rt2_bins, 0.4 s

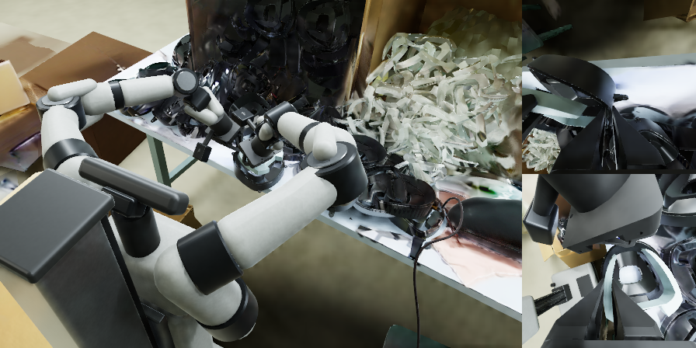R 416 43 73, 11 52 -85, 93 -34 -9, 11. L 475 104 48, 30 -32 -90, 31 92 -23, 10. Camera -304 -370 843, 63 33 -70, 46 -89 0

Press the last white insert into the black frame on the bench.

0 127 129 123 129 132 125 255 128 128 128 128 128 128 255
